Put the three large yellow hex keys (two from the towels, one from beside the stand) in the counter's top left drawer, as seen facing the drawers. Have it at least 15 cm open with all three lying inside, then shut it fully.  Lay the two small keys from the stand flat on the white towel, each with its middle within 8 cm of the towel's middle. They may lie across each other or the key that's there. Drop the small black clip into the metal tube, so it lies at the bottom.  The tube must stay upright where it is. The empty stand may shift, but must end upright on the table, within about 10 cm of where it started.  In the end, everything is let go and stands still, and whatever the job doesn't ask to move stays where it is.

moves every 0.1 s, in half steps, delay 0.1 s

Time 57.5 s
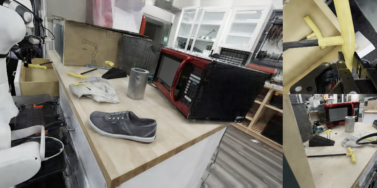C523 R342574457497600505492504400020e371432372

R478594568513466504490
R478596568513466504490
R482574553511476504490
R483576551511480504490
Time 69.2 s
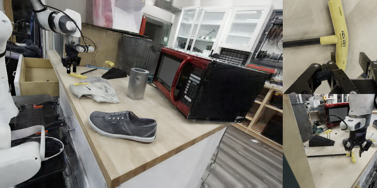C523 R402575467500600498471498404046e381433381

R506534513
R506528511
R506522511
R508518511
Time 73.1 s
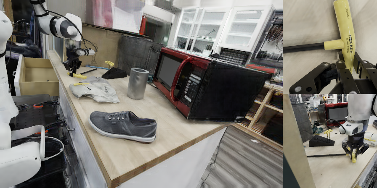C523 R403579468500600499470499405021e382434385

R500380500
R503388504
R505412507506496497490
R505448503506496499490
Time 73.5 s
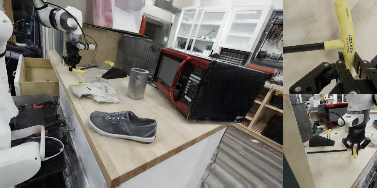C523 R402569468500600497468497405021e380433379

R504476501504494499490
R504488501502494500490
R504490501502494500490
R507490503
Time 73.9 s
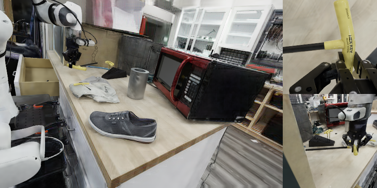C523 R402565468500600498469498405021e378432375

R507490503
R506490501
R506494501
R504496499
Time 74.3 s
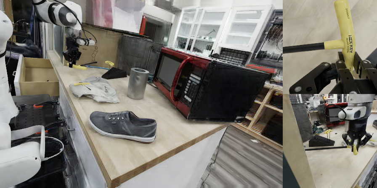C523 R402565468500600499470499404021e378432375

hold
hold
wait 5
R479500479496494501490
R459498456492486501490
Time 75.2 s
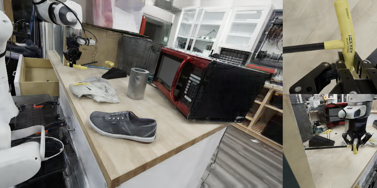C523 R403564468500600498470498405021e377432374

R440494438490480499490
R429490430490478499490
R424486426492476499490
R426486424492476499490
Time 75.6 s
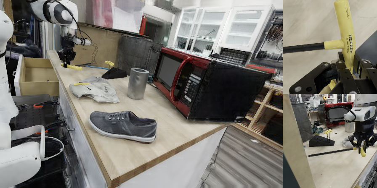C523 R396564460499600492479492403021e375431370

R426488426492474499490
R427490428492474499490
R427492430494474499490
R419500447498470500490
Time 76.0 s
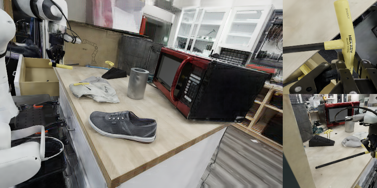C523 R385563449500599486492486401021e370431361

R412508463504466501490
R418512476506468501490
R419522500512468502490
R423530524519468503490
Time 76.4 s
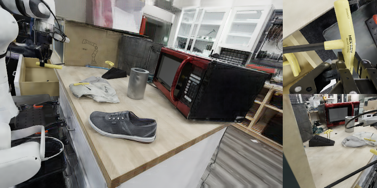C523 R373564443501599485508485401021e368432355

R434532534519472505490
R434542542519474505490
R433552550519474507490
R430560557517474508490
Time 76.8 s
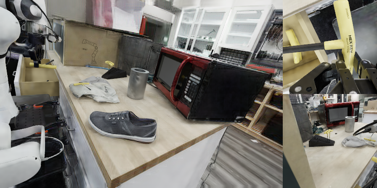C523 R363568446501600494523494403021e369432356

R432570559515478506490
R432578561513484506490
R435580564511486506490
R437584568507490505490
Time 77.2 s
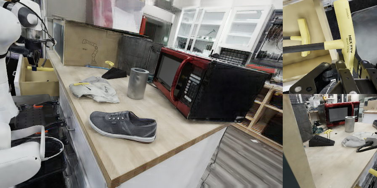C523 R355576452499600502533502405021e369432368

R442590569505492505490
R444592569505498503490
R444596569505500503490
R446598569505502505490
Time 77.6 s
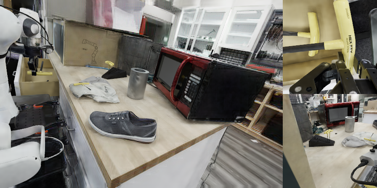C523 R350586460498600504538504408021e371435385

R445600567503504506490
R445600567503504506490
R445602567505504503490
R445600565505502503490
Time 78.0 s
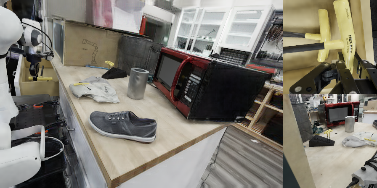C523 R345598467497600504537505407021e371442403

R455588549
R467576533
R477554522
R482536515506502501490
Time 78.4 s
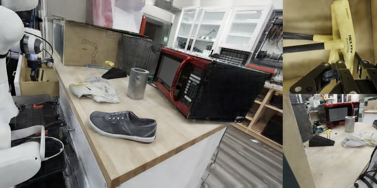C523 R341609473496600504537506407021e368450414

R484522513506502501514
R483514511506502501508
R483512509504502501508
R484514504
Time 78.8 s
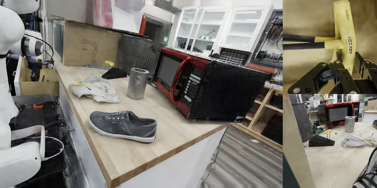C523 R340610474495600505537507408028e368452417

R488516500
R491516497
R496512499
R500506500
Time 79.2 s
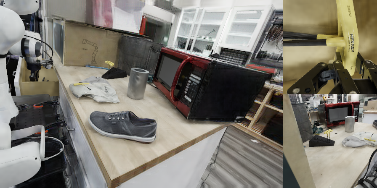C523 R338612474495600507537508407029e367453417

R502504500
R502504498
R502504498
R504480497
R505456495
R510412486
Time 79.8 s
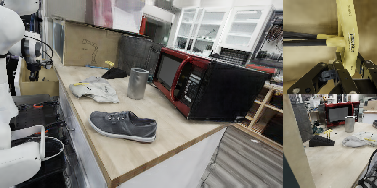C523 R338612475495600507536508407029e367452417

R517368477
R520378475
R522404472
R522442468
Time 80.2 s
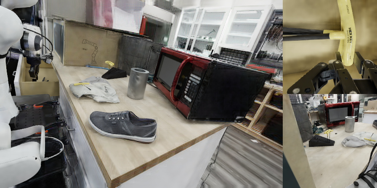C523 R338601476494600508535509407029e370447411

R515470467495496497500
R512482470496496499500
R508484474
R508484483
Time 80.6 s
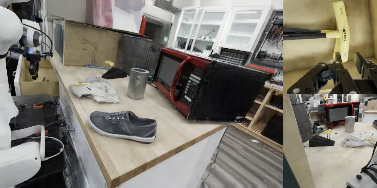C523 R339597474495600507535509407029e371443406

R506484489
R505488495
R502494498
hold
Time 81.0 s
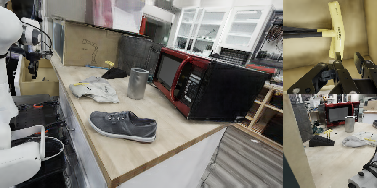C523 R340595472495600507536508407029e371442403

R498504502
R498504502
R499504504
R499504504
R499504504
R499504504
R499504504
R499504504
R499504504
R499504504
R497504505
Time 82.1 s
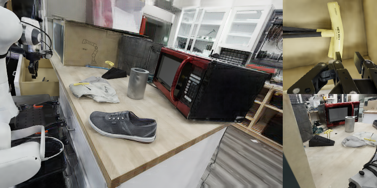C523 R341595471495600507536508407029e371442403

R499502504
hold
hold
hold
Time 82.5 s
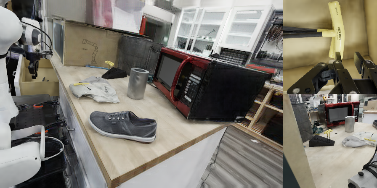C523 R340595472495600506536508407029e371442403

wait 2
R498468474
R494436448
R483424426499498496494
R477418410501498490494
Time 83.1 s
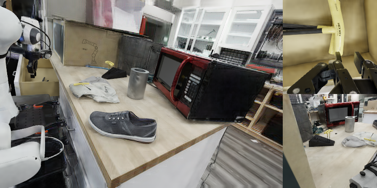C523 R338593470493600506536508407029e371440400

R478428410500498488500
R467450414500500486493
R453472418500502486493
R446486425500502486494
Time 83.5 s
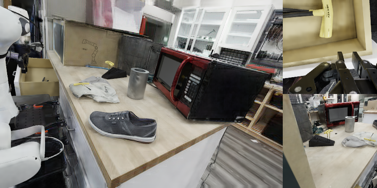C523 R332585460497600505539506408019e368435388

R441502430500502486492
R440512436500502484492
R445516443500502484492
R457542454500502484493
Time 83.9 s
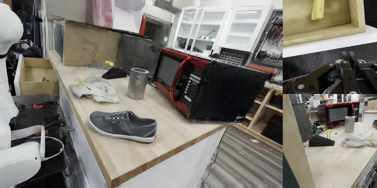C523 R322585450502600505540503409008e365435385

R467566467501502482494
R476574477500502484494
R499586494500504488500
R520590511501506490500
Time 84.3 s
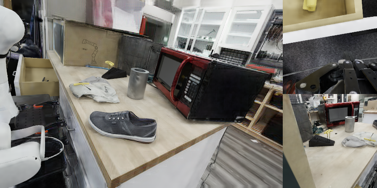C523 R318592445510599506542501409002e363437391

R529586520503506491500
R528562522503504495500
R522538523
R518518526
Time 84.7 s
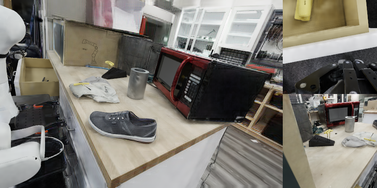C523 R323603447515599505541498409002e362443403

R520506527
R536500535507502495498
R551500545509502491498
R565498553512502486498
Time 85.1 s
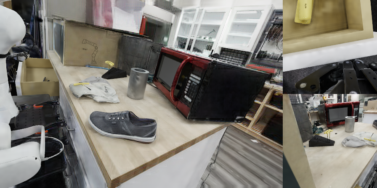C523 R326604449516599505542498409002e362444405

R574498560513502480498
R585498566517502475498
R590498572518502471498
R589496570518502471498
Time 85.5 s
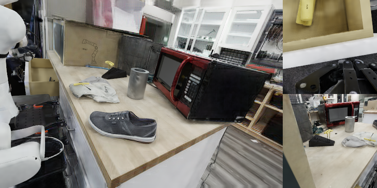C523 R335605456522597510543499410002e363445406

R590496572518502469498
R592494571518502469498
R592494573520502469498
R571494556517502475498
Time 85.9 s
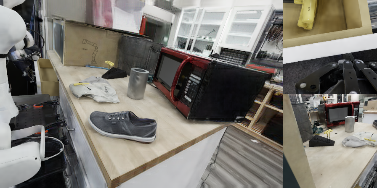C523 R347605464534593515543499410002e362446408

R571492558517502475498e500512516
R574492560517502475498e501512518
R578492563518500473498
R567494555517502479498
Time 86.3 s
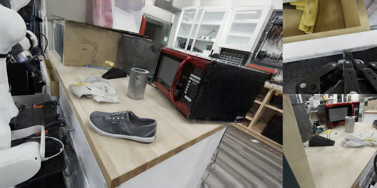C523 R356605471544587520544499410002e362448411

R567494555515502482498
R562492551515502482498
R556492548514502484498
R549492543514502484498
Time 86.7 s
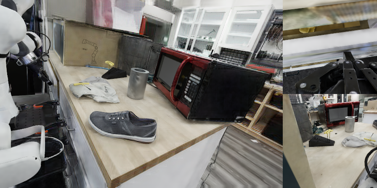C523 R364605477551583524544499410002e362450413

R542492538512500486498
R535492533512500488498
R531492530513500490498
R528492528511500492498
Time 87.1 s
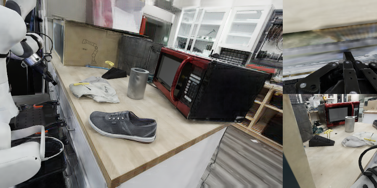C523 R369605480555580526545498410002e362451415

R526492526511502492498
R526492526511502492498
R524492525511502492498
R524490525511500492498
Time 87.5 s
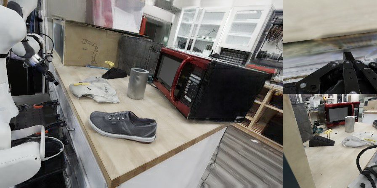C523 R371605482556579526545498411002e362452415

R524490525511500492498
R524490523511502492498
R524490523511502492498
R524490523511502492498
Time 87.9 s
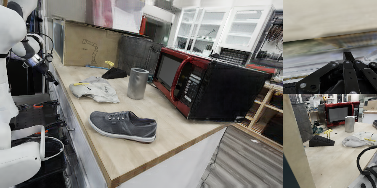C523 R371605482556579527545498411002e362452415

R524490523509502493498
R524490523509502493498
R524490523509502493498
R505478503509502493498
R484466486511502492498
R465454467511502492498
R462454463509502495498
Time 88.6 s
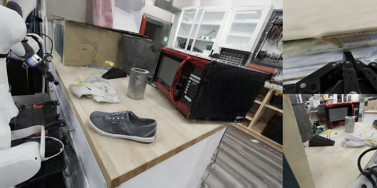C523 R370604481557577528545498411002e362451415

R462418451511498492514
R472384446514494488507
R497350452520488483513
R518328461521482481505
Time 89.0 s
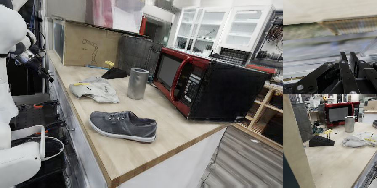C523 R365596478560574531547499412012e360447408

R524364468516486485514
R553374476516484483507
R577382485517482481505
R594406492516482483500
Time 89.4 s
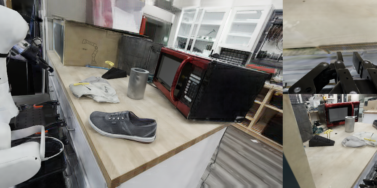C523 R368577476564566541553501415025e364438392

R602428495512484486500
R605448497510488488500
R574466495507490493500
R568478498508490497500
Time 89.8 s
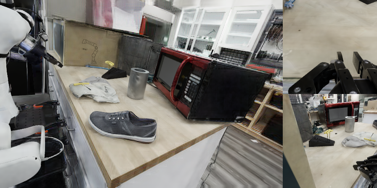C523 R384567477566557548558501419025e370434383

R567484502508490497500
R579488502508490499500
R561494499509492503500
R563494499509492505500
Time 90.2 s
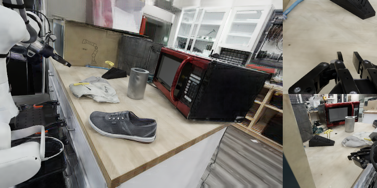C523 R396565478568553551561498421025e373433382

R563492501509492503500
R573492503510492502500
R557494500509492505500
R559496499509492505500
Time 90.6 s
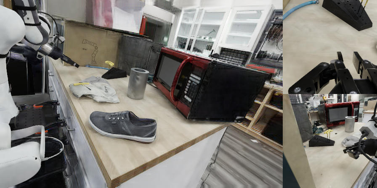C523 R408564480568549554564498423025e376433382

R561496501509492505500
R571496504509492503500
R555500502507494505500
R558502508507494505500
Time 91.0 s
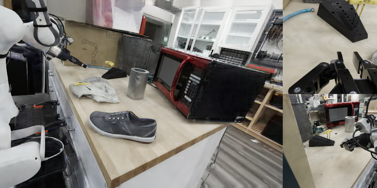C523 R419562481568546558566498425025e379433382

R561502513509492505500
R569504516509492503500
R558508512507492505500
R550512511505494505500
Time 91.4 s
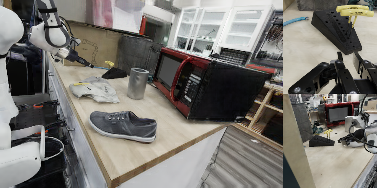C523 R431560482567542561568498426025e381434383

R540512512505494505500
R534510511505494507500
R528512510503494508500
R522512509503494508500
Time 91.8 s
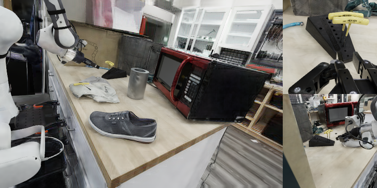C523 R439560483567540563569497428025e383434385

R517510508503496508500
R513510506503496508500
R511512504503496510500
R509512505503496510500
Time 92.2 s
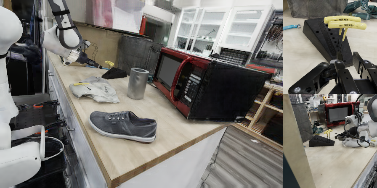C523 R443560484567539564570497428025e384435387

R511510504503496510500
R505510503503496510500
R500512502501496510500
R494512501501496510500
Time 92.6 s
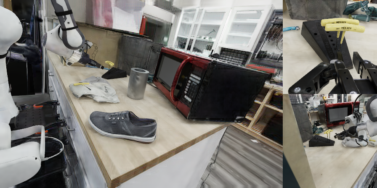C523 R445560485567538564570497429025e384435388

R492512501501496510500
R492510499501498510500
R492510499501498510500
R494508499503498508500
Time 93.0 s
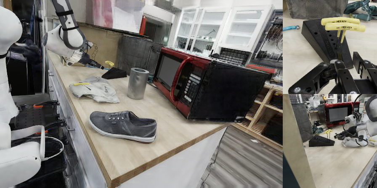C523 R445560485566539565571498429025e384435388

R496506501
R498504500
hold
hold
